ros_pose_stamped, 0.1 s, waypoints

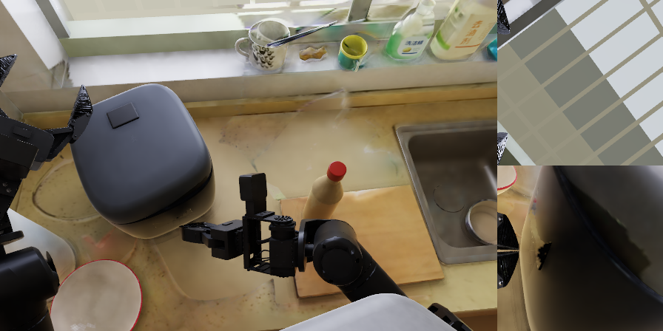R 405 154 88, 38 76 -53, 40 -65 -64, 0. L 578 310 405, 97 -22 9, -12 -78 -61, 92. Camera 149 34 821, 48 -4 -88, -8 -100 0
right_pose: {position: {x: 0.4050, y: 0.1537, z: 0.0882}, orientation: {x: -0.868, y: -0.108, z: -0.269, w: 0.403}}
right_gripper: {position: 0.0000}
left_pose: {position: {x: 0.5783, y: 0.3101, z: 0.4050}, orientation: {x: -0.609, y: 0.290, z: -0.721, w: 0.160}}
left_gripper: {position: 0.0924}

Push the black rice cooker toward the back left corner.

right_pose: {position: {x: 0.4486, y: 0.1721, z: 0.1062}, orientation: {x: -0.859, y: -0.054, z: -0.297, w: 0.413}}
left_pose: {position: {x: 0.5776, y: 0.3098, z: 0.4046}, orientation: {x: -0.609, y: 0.291, z: -0.720, w: 0.160}}
